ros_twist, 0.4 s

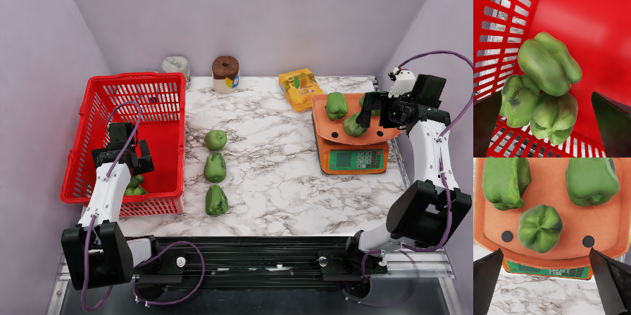R 394 -388 226, 74 11 -66, 10 -99 -5, 103. L 258 396 124, 44 39 -81, 40 -89 -22, 103. Camera -159 45 959, 49 0 -87, 0 -100 0

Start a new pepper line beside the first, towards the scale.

right_twist: {linear: {x: 0.007, y: -0.002, z: 0.000}, angular: {x: 0.01, y: 0.00, z: 0.01}}
right_gripper: {position: 0.104}
left_twist: {linear: {x: 0.000, y: 0.000, z: 0.000}, angular: {x: 0.00, y: 0.00, z: 0.00}}
left_gripper: {position: 0.104}
